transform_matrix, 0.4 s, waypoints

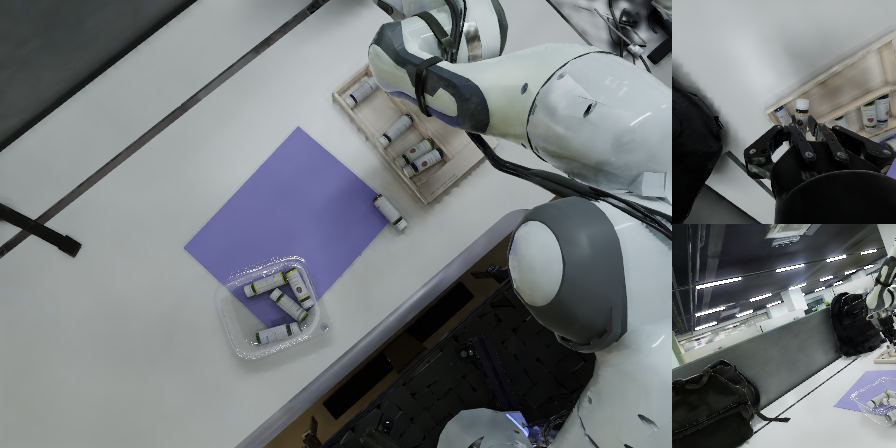R 586 -378 62, 2 1 -100, -84 54 -1, 22. Camera 361 1 1001, 9 -8 -99, -66 -75 0
matrix: -0.541 -0.841 0.020 0.586 -0.841 0.542 0.008 -0.378 -0.018 -0.012 -1.000 0.062; gripper: 0.022

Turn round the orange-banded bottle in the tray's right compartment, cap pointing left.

matrix: -0.994 -0.020 0.104 0.581 -0.021 1.000 -0.003 -0.372 -0.104 -0.005 -0.995 0.073; gripper: 0.000
